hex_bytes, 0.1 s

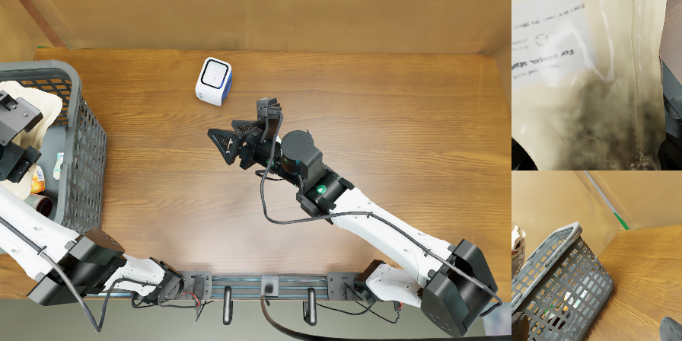R -54 599 298, -82 13 56, 49 66 57, 78. L -444 562 246, -12 87 47, 81 36 -46, 74. Camera 914, 1 94 33, 100 -1 0

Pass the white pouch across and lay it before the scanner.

80080080080080080035D9178877E180188A8A0467
